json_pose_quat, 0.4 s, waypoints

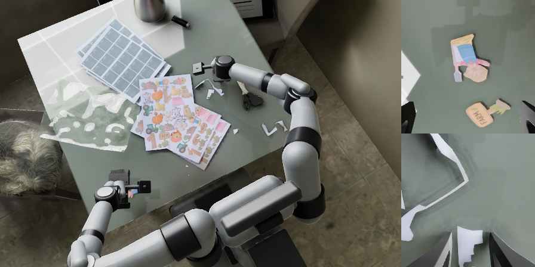R 504 -209 14, 0 -1 -100, 91 -42 1, 31. L 265 318 56, 1 0 -100, -91 41 -1, 86. Camera 33 128 1391, 21 -11 -97, -46 -89 0
{"right": {"position": [0.504, -0.209, 0.014], "rotation": [0.005, 0.842, 0.539, -0.002], "gripper": 0.031}, "left": {"position": [0.265, 0.318, 0.056], "rotation": [0.002, -0.541, 0.841, -0.003], "gripper": 0.086}}

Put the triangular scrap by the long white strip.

{"right": {"position": [0.505, -0.208, 0.036], "rotation": [0.006, 0.840, 0.542, -0.001], "gripper": 0.032}, "left": {"rotation": [0.003, -0.541, 0.841, -0.003], "gripper": 0.088}}
